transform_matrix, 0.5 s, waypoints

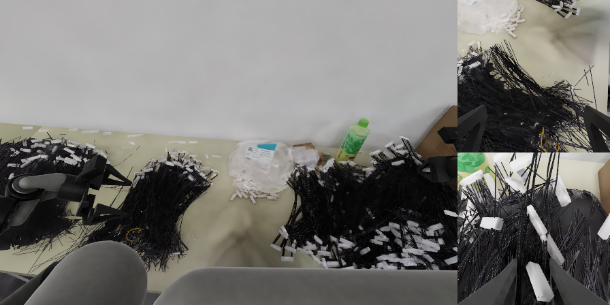R 494 -513 170, 58 1 -81, 2 -100 0, 29. L 372 327 197, 16 -80 -58, -98 -19 0, 89. Base. Camera 66 61 687, 69 1 -72, 1 -100 0
right matrix: 0.814 0.021 0.580 0.494 0.016 -1.000 0.013 -0.513 0.581 -0.001 -0.814 0.170; gripper: 0.029
left matrix: 0.110 -0.981 0.157 0.372 -0.573 -0.192 -0.797 0.327 0.812 -0.003 -0.584 0.197; gripper: 0.089
base: 0.000 0.000 0.000

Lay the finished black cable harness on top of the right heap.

right matrix: 0.811 0.023 0.585 0.496 0.019 -1.000 0.012 -0.513 0.585 0.001 -0.811 0.167; gripper: 0.000
left matrix: 0.109 -0.982 0.156 0.372 -0.576 -0.190 -0.795 0.327 0.810 -0.003 -0.586 0.196
